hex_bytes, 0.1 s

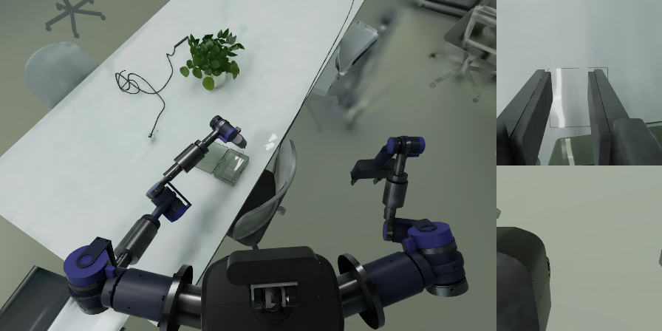R 474 1168 539, 1 100 2, 100 -1 5, 90. L -83 1226 787, 21 93 29, 81 0 -59, 19. Camera 1286, -2 88 47, 100 2 0

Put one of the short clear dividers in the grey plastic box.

8008008008008008000167FC80581D800800800E2A
